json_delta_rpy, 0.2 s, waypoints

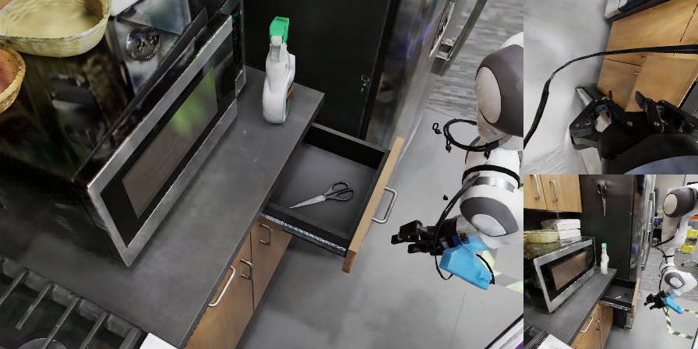R 360 -147 -127, 52 34 -79, 57 55 61, 56. Camera 144 437 964, 44 -34 -83, -61 -79 0

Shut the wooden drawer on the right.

{"arm": {"position": {"x": 26.4, "y": -29.5, "z": -11.1}, "rotation": {"roll": 0.4, "pitch": -0.2, "yaw": -0.5}}}
